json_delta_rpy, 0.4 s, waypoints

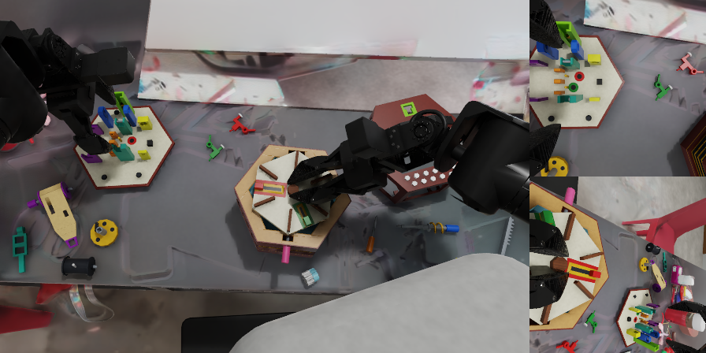R 378 -8 147, -6 77 -63, 100 9 1, 20. L 523 329 125, -2 -19 -98, -100 0 2, 91. Camera 151 56 914, 31 -2 -95, -5 -100 0

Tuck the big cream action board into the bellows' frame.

{"right": {"position": {"x": 0.0, "y": -0.1, "z": 0.0}, "grip": 0.00}, "left": {"position": {"x": 6.5, "y": 14.0, "z": -3.0}, "rotation": {"roll": 1.0, "pitch": 0.4, "yaw": 0.9}, "grip": 0.98}}
